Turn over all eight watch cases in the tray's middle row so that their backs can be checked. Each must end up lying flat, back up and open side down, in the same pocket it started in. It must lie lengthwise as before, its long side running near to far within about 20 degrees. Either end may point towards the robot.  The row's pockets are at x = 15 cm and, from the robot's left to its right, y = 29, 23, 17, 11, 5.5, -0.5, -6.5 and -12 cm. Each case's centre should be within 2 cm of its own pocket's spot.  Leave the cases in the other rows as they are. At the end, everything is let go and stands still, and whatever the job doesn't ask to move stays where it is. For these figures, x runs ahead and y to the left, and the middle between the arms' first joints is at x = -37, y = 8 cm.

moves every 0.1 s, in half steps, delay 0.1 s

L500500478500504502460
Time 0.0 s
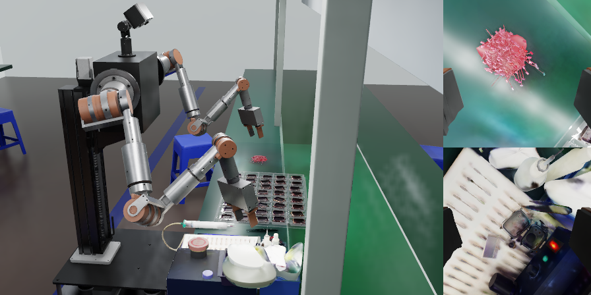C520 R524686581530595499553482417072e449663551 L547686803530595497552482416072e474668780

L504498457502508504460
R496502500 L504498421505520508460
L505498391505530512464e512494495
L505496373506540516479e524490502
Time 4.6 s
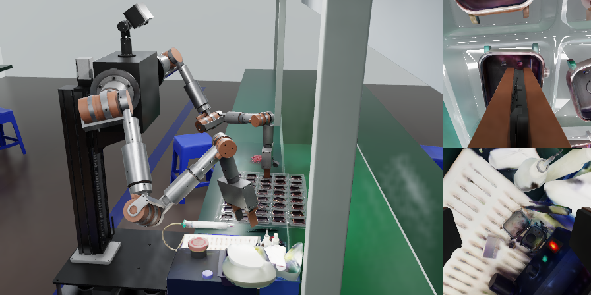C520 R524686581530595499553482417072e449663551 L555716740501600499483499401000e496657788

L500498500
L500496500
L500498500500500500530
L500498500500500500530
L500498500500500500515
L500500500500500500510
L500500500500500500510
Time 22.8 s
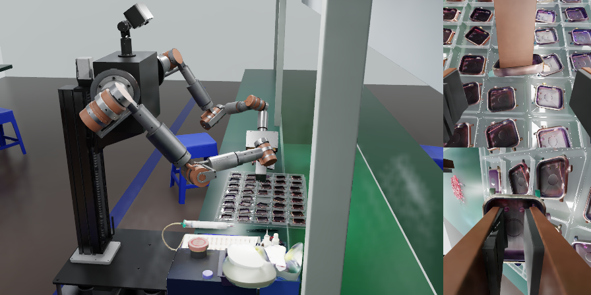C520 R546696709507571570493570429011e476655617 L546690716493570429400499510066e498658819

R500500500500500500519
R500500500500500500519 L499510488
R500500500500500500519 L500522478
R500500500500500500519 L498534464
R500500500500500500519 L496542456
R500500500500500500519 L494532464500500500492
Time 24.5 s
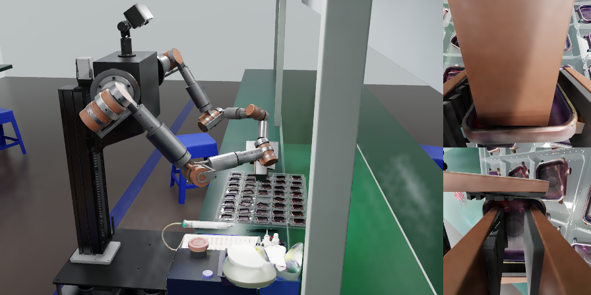C520 R546696709508571570493570429011e476655617 L546699706493570429400499509045e497660812

hold
hold
R500500500500500500505
R500500500500500500505
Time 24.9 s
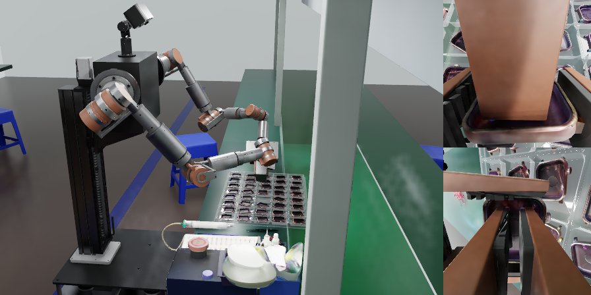C520 R546696709508571570493570429008e476655617 L546699706493570429400499509045e497660812

hold
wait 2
R499494494
R499488488
R498478478
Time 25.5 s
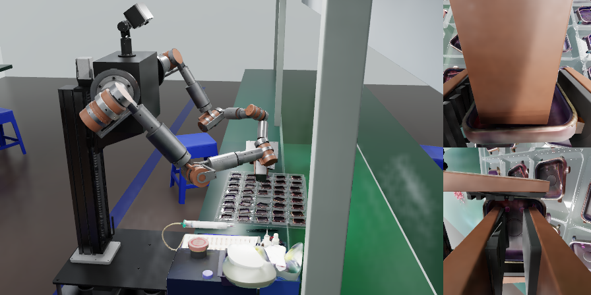C520 R546695708507571570493570429009e476655616 L545698705493570429400499510045e497660812

R497470470
R501470468499506494500 L502502502502484516490
R501470470499512488500 L500500500503466534490
R498486482499508492540 L500498500505446554490
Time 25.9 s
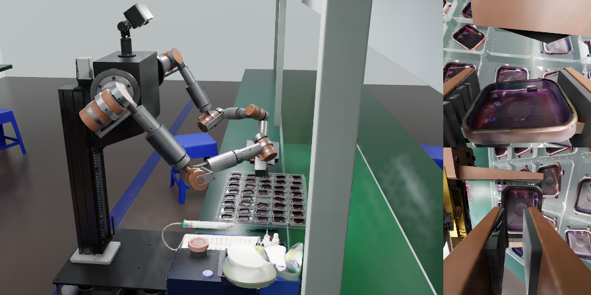C520 R545687702513570570493571430010e475657612 L546699706493570429401487496045e495661810

R497500494500502498540 L500498500507428572490
R500500500500500500520 L500498498506422576490
L500498496506422578490
L500500498508422580490e466518445
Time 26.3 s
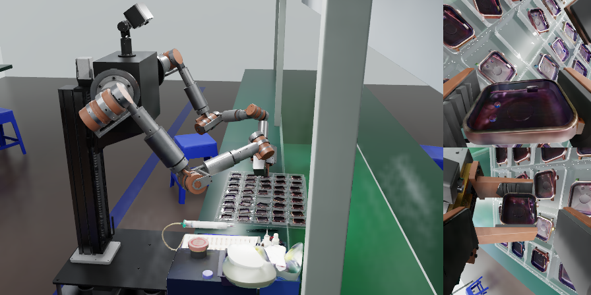C520 R545686702515570570493571430050e473659610 L546699707493570429442439446045e491664804

L500500498508420578490e466518443
L499498494506420578490
L500498498506420578490
L500498498506420578490
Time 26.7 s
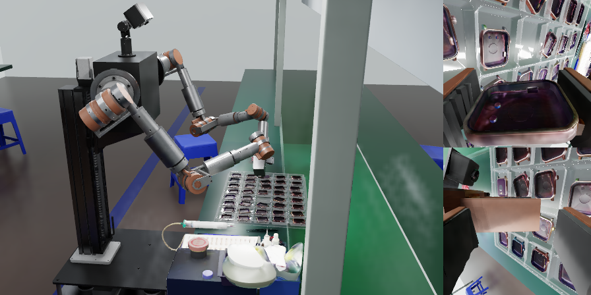C520 R545686702515570570493571430050e473659610 L546699707494571429525432430045e485667794

L500498496506422580490
L500498496506422578490e487498467
L500496496508422576490e489498475
L500498500507430570490
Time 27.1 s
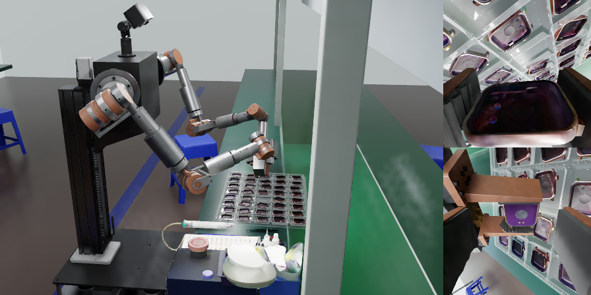C520 R545686702515570570493571430050e473659610 L546699707494571430590473465045e480667785

L500498498504436564490
L500498498501466534490
L500498496499494508490e505502510
Le508502517
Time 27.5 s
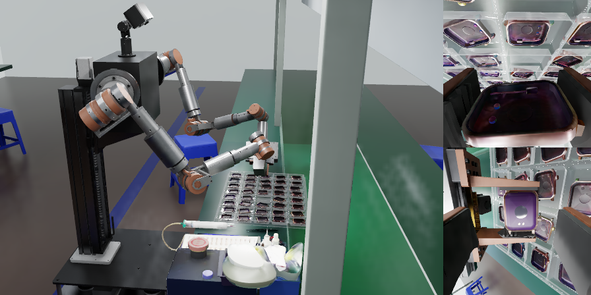C520 R545686702515570570493571430050e473659610 L545699706493570429600500491045e479666780

hold
hold
hold
R501514506
R500526516
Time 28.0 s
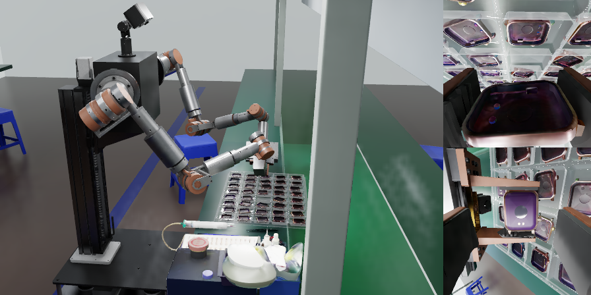C520 R546687702515570570493571430050e473659610 L545699706493570429600500491045e479667782

R499536526500498498500
R497540534
R497532530
R500520522
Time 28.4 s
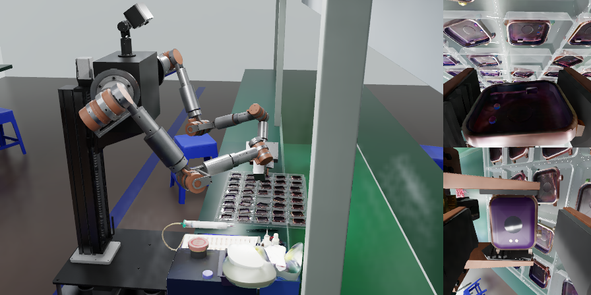C520 R546695708515570570494571430050e472659614 L545699706493570429600501491045e479667782

R501510510500498500475
R498502502500498500475
R500500500500500500489
R500500500500500500489
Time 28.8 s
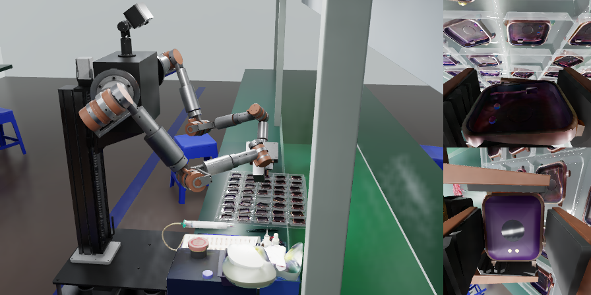C520 R545696709515570570494571430037e472659615 L545699706493570429600501491045e479667782

R500500500500500500489
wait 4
L500500500502500500515
L500500500500500500515
L500500500500500500506
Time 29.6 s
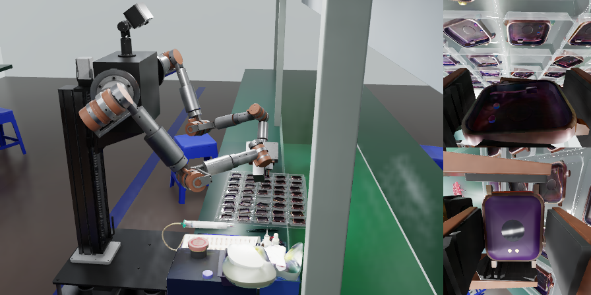C520 R545696709515570570495571430037e472659615 L545699706493571429600501491060e480666782

hold
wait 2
L501488514
L503474526
R499488486 L504454544500502498500e523502548
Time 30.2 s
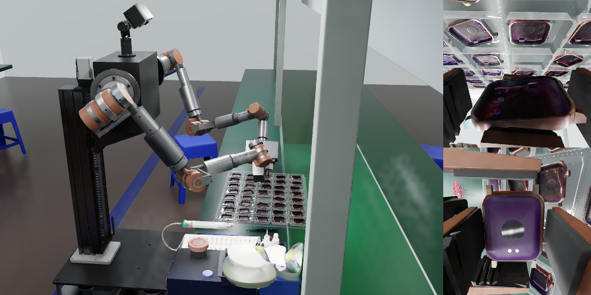C520 R545696709515570570495571430037e472659614 L545697709493571430600501491060e482666785

R495476474 L506438562502504496500e534498561
R498482444476502502490 L506456562514536482460
R500492416450502505490 L505472550525566469460
R514512414432500505490 L504494538529572465460
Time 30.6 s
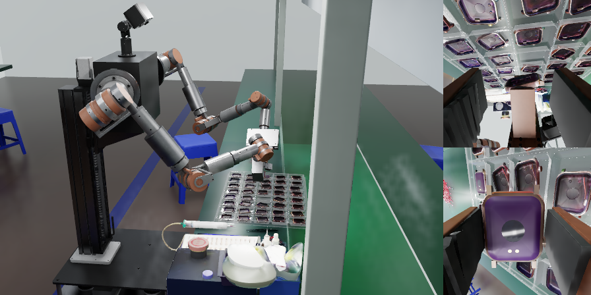C520 R544694698512582555492556418037e477654614 L546687721485578440593491464024e491661793

R518540422420500506490 L501514530527572465476
R513552446428500505490 L498524524529574467495
R509560469442500504490 L497528514527572467500
R505548487466500503490 L499532514527570467500
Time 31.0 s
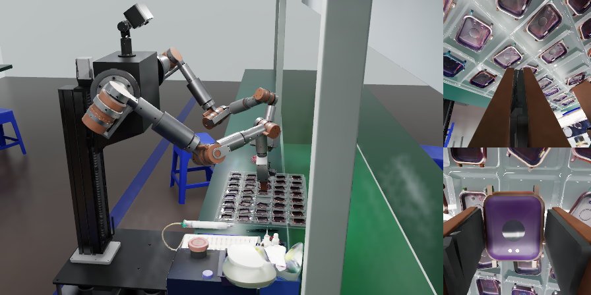C520 R546707683507600504490505401037e486640622 L545692725481593467555482418000e503652795

R500532502488500501490 L499534514529572467500
R500526502 L499536510527568469500e504492483
R498522500 L499536506523562472500e496502484
R498512500 L498530502516544480500
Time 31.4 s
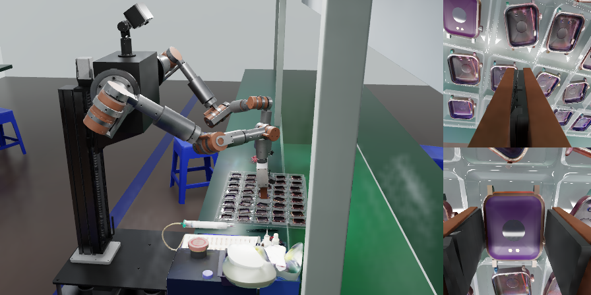C520 R547713683508600499489500401037e486635630 L546699729495600494504494400000e506648793

L498526502513528487500
L500514502505514493500
hold
hold
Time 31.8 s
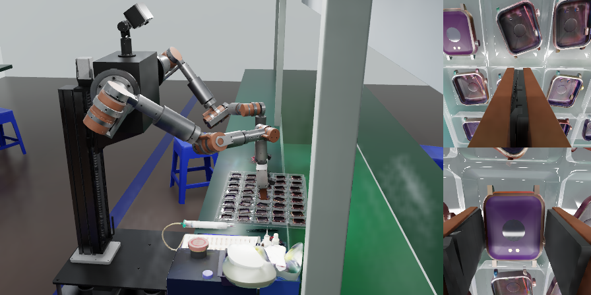C520 R547713683508600499489500401037e486635630 L545702728500600499491499400000e506648792

hold
hold
R500500502500500500514 L510510497500490500500
R500500500500500500505 L520520494500482500500
R500484500 L527530493500468500500
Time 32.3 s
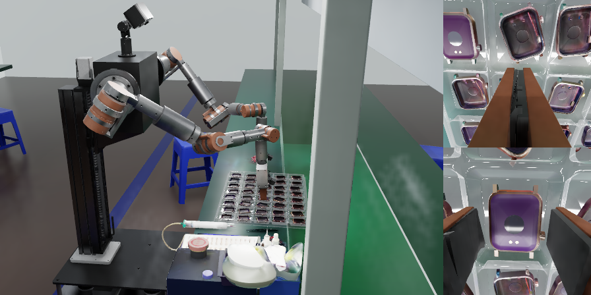C520 R547713684508600499489500401041e486635630 L547705728500600499497499400000e505648791

R500470500 L531538493500454500500
R502460500 L522540496500468500500
R502458500 L510536497500484500500
R502474502 L504528500500492500500
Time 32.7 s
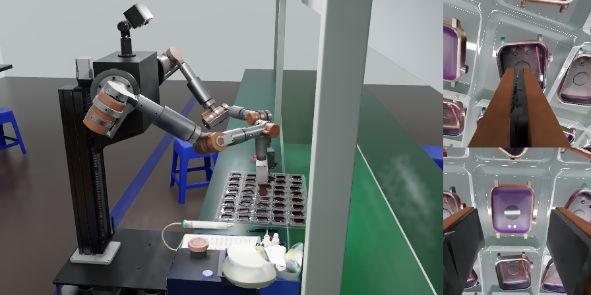C520 R546706684507600499490500401041e487634629 L552713727501600499521499402000e504649788

R502494502 L500520500
L500510500500500500530
L500504500500500500530
L500500500500500500515
